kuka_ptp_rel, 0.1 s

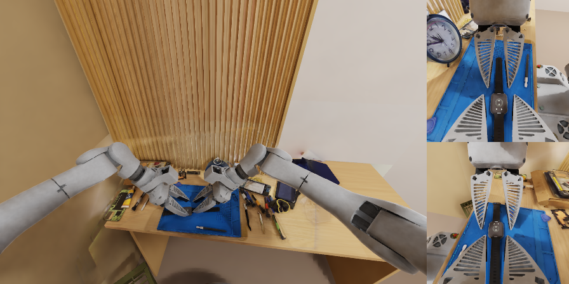R joints -15 -29 -52 -90 3 -28 63, 467 96 41, -6 68 -73, 100 9 1, 38. L joints 29 57 34 -104 -8 28 -68, 462 141 42, 5 -56 -83, -100 -10 1, 57. Base. Camera 51 27 662, 81 0 -59, 0 -100 0

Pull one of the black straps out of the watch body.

R: PTP_REL {A1 0.00, A2 0.07, A3 -0.08, A4 0.32, A5 0.00, A6 0.33, A7 0.00}
R: GRIP(39.5)
L: PTP_REL {A1 0.01, A2 -0.11, A3 0.14, A4 0.15, A5 0.00, A6 -0.17, A7 0.01}
L: GRIP(57.5)
